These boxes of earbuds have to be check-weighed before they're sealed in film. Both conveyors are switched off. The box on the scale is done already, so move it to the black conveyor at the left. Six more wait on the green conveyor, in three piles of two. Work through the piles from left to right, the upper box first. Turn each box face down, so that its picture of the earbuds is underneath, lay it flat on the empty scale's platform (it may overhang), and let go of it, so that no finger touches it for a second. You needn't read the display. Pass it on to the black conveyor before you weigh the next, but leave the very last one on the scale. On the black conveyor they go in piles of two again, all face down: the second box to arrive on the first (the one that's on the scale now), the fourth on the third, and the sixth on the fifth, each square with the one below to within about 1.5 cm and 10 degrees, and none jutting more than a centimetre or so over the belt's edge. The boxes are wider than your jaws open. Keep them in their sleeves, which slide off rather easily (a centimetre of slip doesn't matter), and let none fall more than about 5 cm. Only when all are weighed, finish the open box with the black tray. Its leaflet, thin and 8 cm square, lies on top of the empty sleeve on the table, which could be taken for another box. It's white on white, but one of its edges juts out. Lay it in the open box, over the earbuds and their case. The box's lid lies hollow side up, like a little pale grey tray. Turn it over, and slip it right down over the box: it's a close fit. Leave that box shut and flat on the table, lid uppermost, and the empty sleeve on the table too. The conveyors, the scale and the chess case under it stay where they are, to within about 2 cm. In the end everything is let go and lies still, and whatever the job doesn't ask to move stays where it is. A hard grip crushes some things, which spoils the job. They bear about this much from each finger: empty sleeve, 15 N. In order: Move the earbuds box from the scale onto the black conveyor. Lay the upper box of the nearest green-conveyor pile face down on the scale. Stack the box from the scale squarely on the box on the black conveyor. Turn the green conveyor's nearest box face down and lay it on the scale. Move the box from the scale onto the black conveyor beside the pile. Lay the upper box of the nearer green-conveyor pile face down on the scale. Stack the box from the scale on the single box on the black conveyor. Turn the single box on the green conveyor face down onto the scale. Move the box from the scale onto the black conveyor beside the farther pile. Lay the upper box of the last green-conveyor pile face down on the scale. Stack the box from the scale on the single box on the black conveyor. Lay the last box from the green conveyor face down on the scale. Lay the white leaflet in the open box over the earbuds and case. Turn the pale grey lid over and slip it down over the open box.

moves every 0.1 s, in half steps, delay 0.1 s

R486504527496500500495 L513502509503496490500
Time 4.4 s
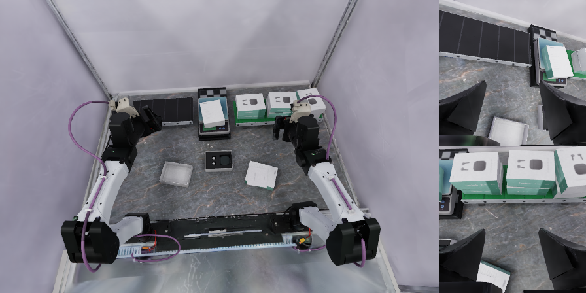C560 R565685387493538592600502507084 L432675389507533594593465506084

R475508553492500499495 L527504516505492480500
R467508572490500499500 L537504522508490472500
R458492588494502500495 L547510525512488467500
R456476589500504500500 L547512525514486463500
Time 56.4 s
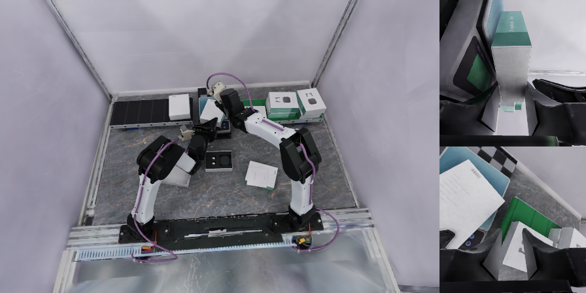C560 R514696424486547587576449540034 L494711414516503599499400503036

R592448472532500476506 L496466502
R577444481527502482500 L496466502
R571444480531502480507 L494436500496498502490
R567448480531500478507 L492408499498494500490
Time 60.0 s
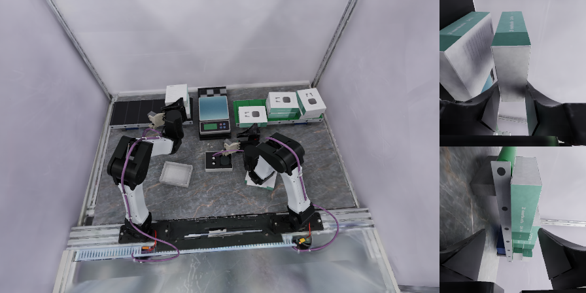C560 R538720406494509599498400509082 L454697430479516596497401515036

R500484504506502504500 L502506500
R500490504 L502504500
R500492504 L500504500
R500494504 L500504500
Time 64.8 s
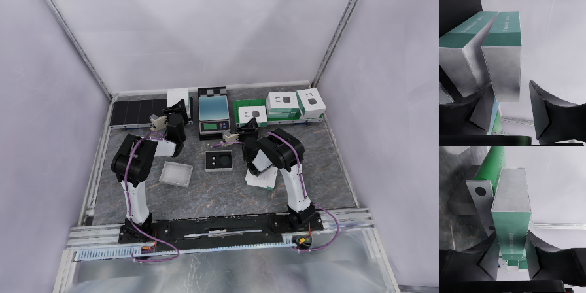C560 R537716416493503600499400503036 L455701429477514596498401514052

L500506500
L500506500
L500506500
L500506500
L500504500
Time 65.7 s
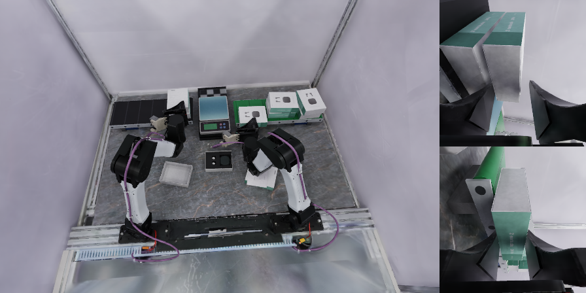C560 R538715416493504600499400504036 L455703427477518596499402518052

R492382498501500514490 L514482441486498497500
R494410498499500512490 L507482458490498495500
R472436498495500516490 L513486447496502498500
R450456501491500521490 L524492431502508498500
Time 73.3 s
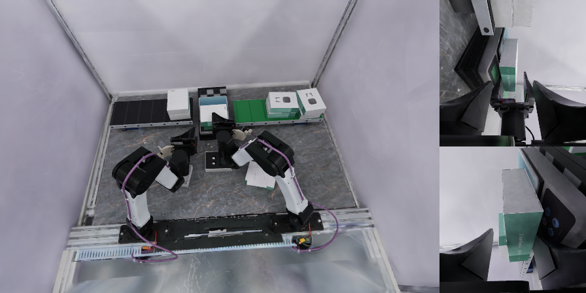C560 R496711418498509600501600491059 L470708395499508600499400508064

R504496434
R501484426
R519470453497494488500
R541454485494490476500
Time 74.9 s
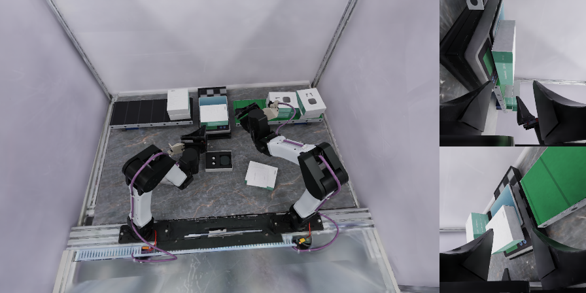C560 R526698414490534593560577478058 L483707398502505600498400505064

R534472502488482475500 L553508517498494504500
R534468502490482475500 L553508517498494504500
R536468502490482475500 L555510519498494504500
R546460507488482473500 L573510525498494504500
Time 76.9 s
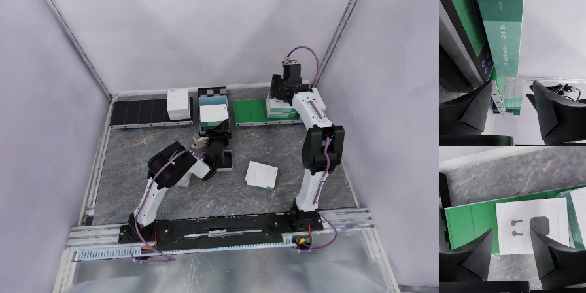C560 R568694438501564577599507493058 L505710408500504600497400504064

R531504518493492492500
R525500514494494496500
R523498511494494498500
R521496511496496498500
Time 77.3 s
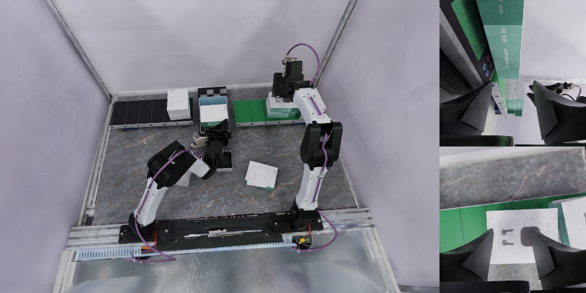C560 R572696441503566575600501495058 L505711408501504600499400504064

R523496513496496498500
R521498513496496498500
R519498509
R516496505
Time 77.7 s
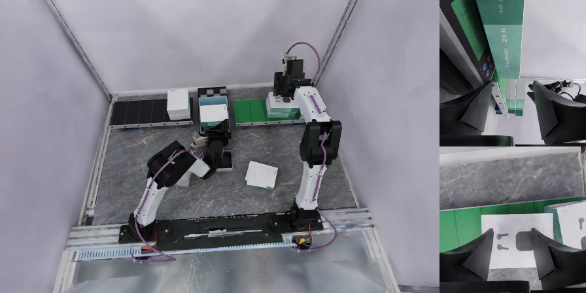C560 R573696443504567575600498497058 L505711408501504600500400504064

R512494501
R510492501
R510490501
R508492501
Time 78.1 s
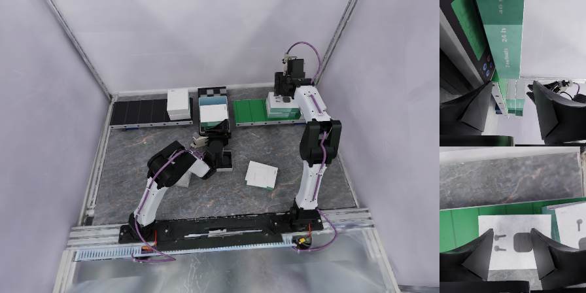C560 R574696443503567574600498497058 L505711408501504600500400504064

R504496498
hold
R496504498
hold
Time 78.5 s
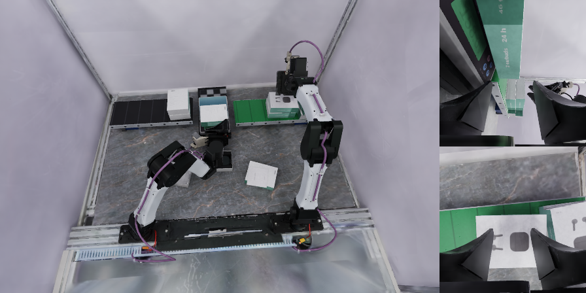C560 R576695443503567574600499497058 L505711408501504600500400504064

hold
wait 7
R498506532 L492496505500498498500
R500512560 L485494511500496498500
R500512558 L485494511
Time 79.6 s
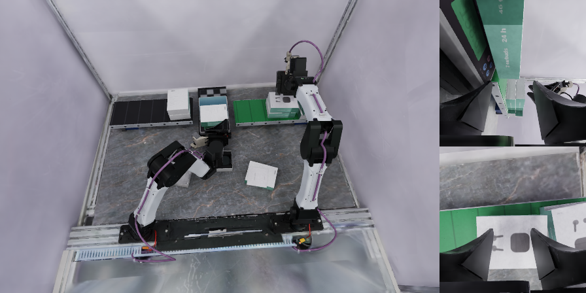C560 R575695445502567574600499497058 L505711408501504600500400504064

R503526554 L481494515500494500500
R503534548494500500500 L479496515500494500500
R503538540 L475496516500494500500
R503556518 L471498516500492500500
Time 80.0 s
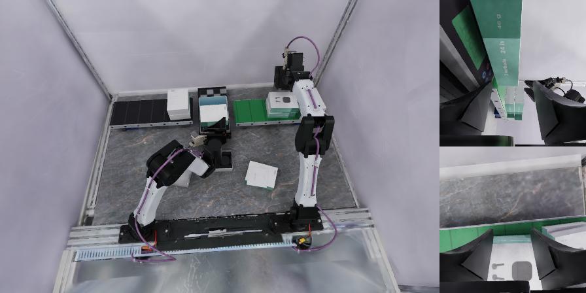C560 R575699456502566575600499497058 L502710410498504600499400504064

R500552474494496500500 L469498516500492500500
R499530458498492500500 L471500516500492500500
R495496446502488500500 L471498516500492500500
R495498426496484498500 L471498516500492500500
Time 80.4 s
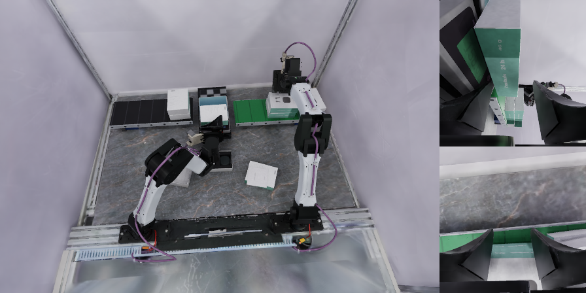C560 R575706456501565576600500499058 L498710413494504600499400504064

R497492424492488498500 L471498516500492500500
R499488424490490497500 L471498514500494500500
R503482428490494497500 L479498511
R504476432490496499500 L488498505
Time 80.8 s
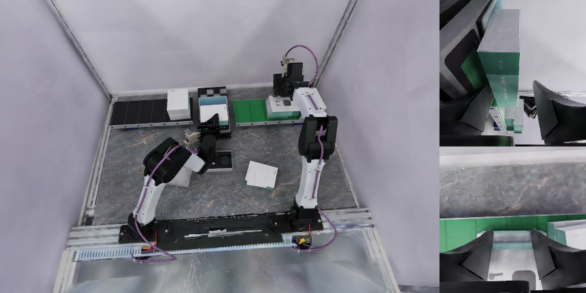C560 R574703449498565576600500503058 L493710416491504600499400504064

R506480442492496499500 L494498502
R507474452492498499500
R507472460494498498500
R506468464494498498500
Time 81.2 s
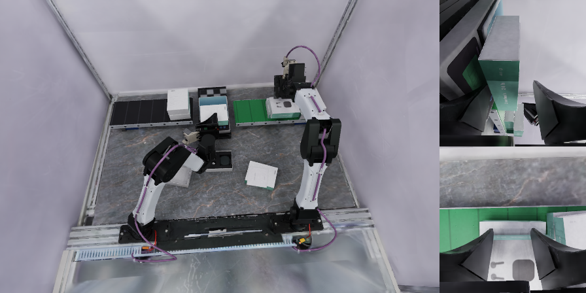C560 R574701445497566575600500505058 L493710416490504599499400504064

R508464466
R508460468
R508454472
R506450474
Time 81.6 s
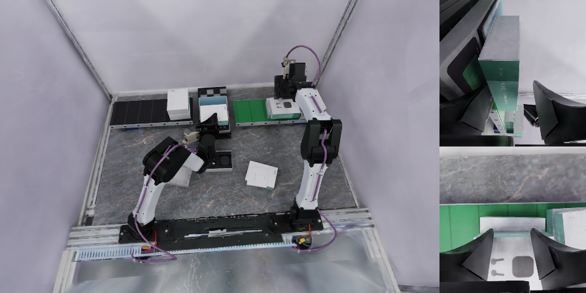C560 R574701443496568574600500505058 L493710416490504599499400504064

R508448474
R507450478
R507454482
R507456484
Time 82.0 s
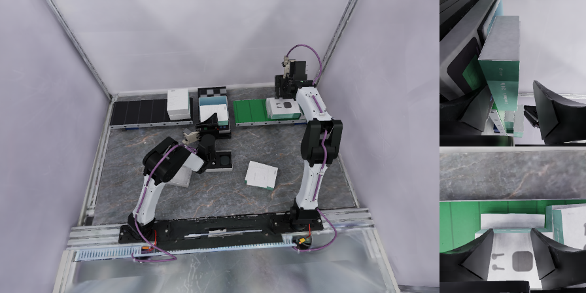C560 R574700442496569572600500505058 L493710416490504599499400504064

R507456486
R507456488
R507456488
R507458490506500498500
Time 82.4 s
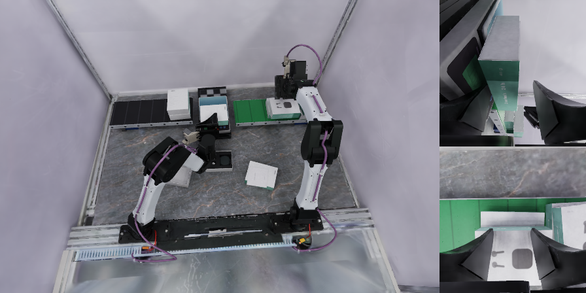C560 R574698440497570572600500505058 L493710416490504599499400504064

R504466496506500500500
R502484500
hold
R498514500
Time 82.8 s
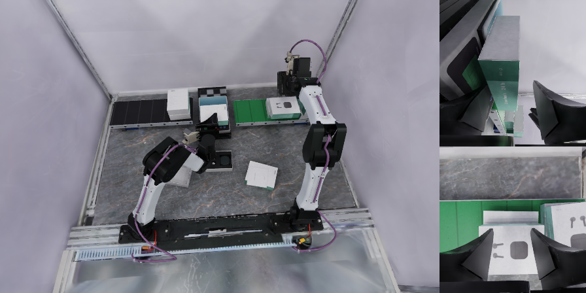C560 R575692440497567574600499505058 L493710416490504599499400504064

R498516500
R500514502
R498514502 L500504498
R500514500 L500504498
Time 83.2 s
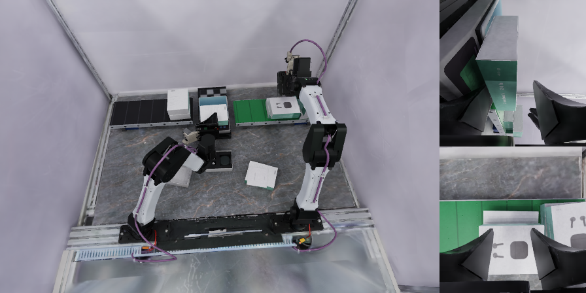C560 R575692440497567574600499505058 L493710416490504599499400504064

R500514500
R498514502
R500514500
R500514500
R500512500
R500512500
R500512500
R500508500
R500504500
hold
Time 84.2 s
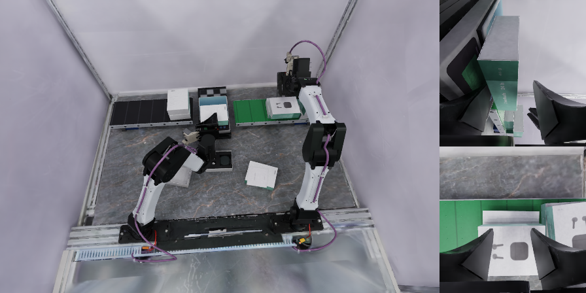C560 R575693440496568574600499505058 L493710416490504599499400504064

hold
R500488494507494486500 L502506500500500500460
R501472488512490471500 L502510502500500500460
R502458476519484459500 L502510502500500500460
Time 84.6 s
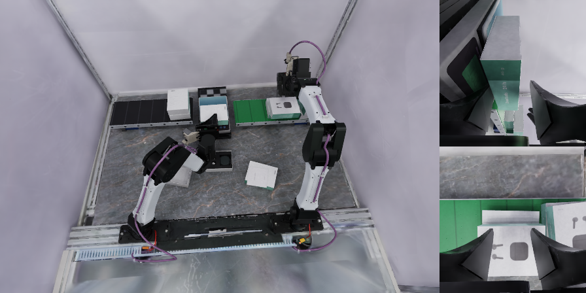C560 R575697439497569572600497507058 L493710416490504599499400504037

R506424470529482452500 L502508504500500500464
R500402470539478448505 L502508502500500500464
R500406470541478446505 L502508502500500500464
R502420474542478444506 L502508502
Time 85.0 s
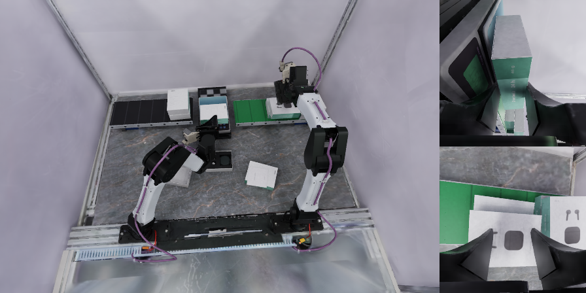C560 R576694432503564577596476516062 L493710416490504599499400504037

R504434474540478444500 L502508502
R504438470540478444500 L502488502
R504434468541478446500 L502466502
R502430474541482450500 L500438502
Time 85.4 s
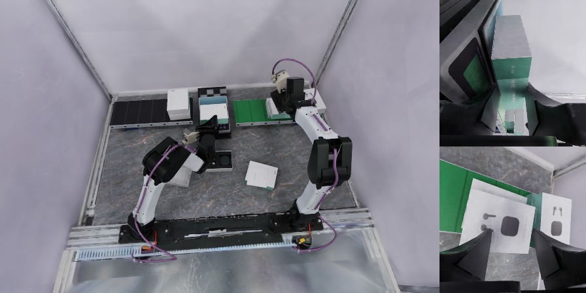C560 R576694426506557582586455524065 L493710416490504599499400504037

R499428482541484456500 L498410502
R499432486539486460500 L496384504
R499442484536486462500 L492366505504500494490
R499448478535486460500 L490364507504500494490
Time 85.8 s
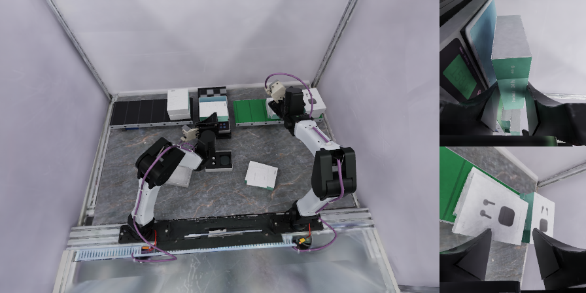C560 R576693421508546588573437526065 L492703415490507599501400507037

R497446482532486464500 L489378509504500494490
R497448480534486462506 L467402516502502494490
R497450480536484462505 L443426520502502494490
R497454480534486466500 L439444520500502494490
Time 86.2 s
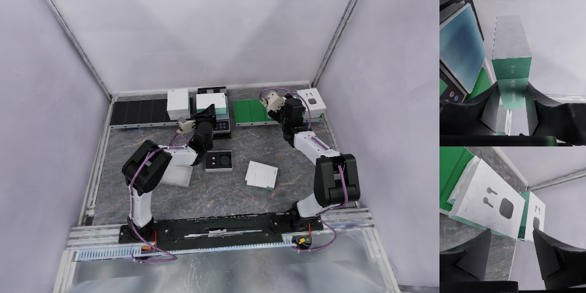C560 R577694416507538592559424527068 L489691416490508599502400508037

R495454484532486468500 L427458519500502494490
R491452489534486468500 L427470511498506494490
R489456489534484468500 L425478509498508494490
R489464489534484468500 L421476511501508492490
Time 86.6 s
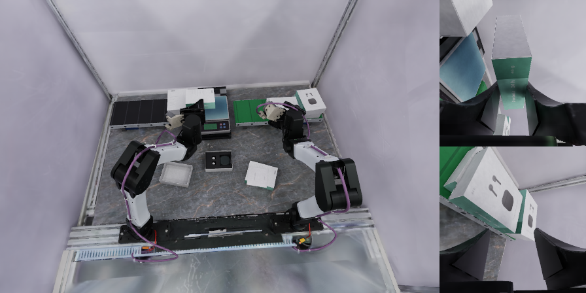C560 R578696412506529595543413524069 L475689421488512599503401512037

R487464491534482468500 L419470513503508490490
R486462495534482468500 L423468511503508490490
R486472499534482468505 L425466511502510492490
R486486503532482468505 L425464511504510492490
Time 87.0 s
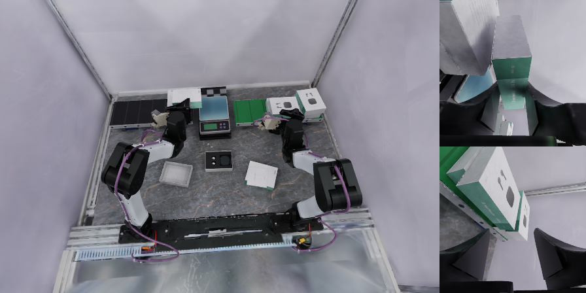C560 R577697409503521598529406519070 L461690423488515598502401515037

R486496505530482468500 L427464509504510492490
R487508509530482466500 L425466509504510492490
R491514513534482466500 L425466509502510494490
R497522516536484468500 L427466511504510494490
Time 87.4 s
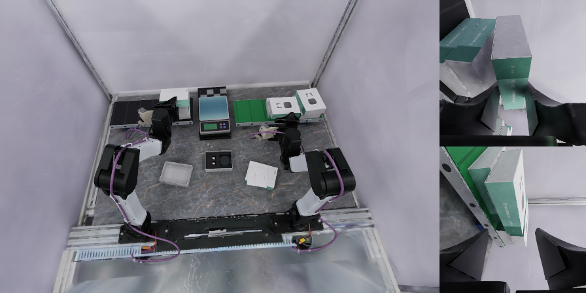C560 R575706409497517599512402517074 L447690426489519598500402519037

R497498512533488478500 L425464511504510496490
R495458510535492486500 L427458513506510498490
R494424508534494494500 L425456517506510498490
R496428508528496498500 L417456521504508500490
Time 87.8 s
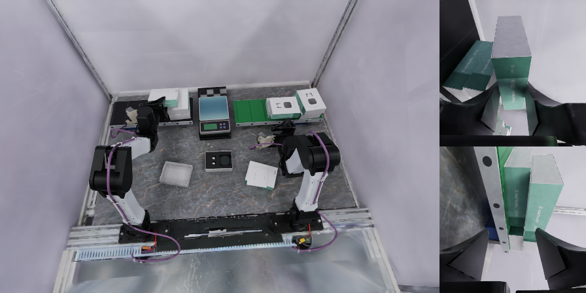C560 R575713410492511599500401511074 L433692427492522597498403522036

R498450504518498499500 L410456524504506502490
R500462504514500501500 L414458529504506502490
R500466502512500501500 L452458525508510502490
R502472502510500501500 L472492524508512501490
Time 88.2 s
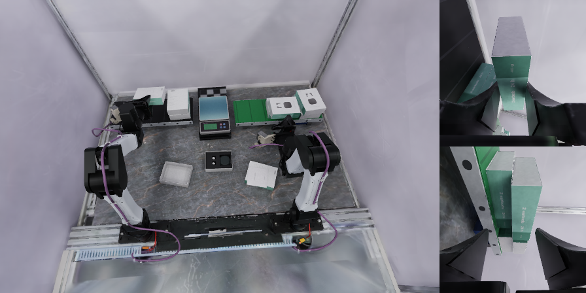C560 R575710411491506599499400506074 L418690429490525596497403525036

R502480502506500500500 L485524521506512500490
R502490502 L491524521508510501490
L497522518512508501490
R498504502 L497508514516504503490
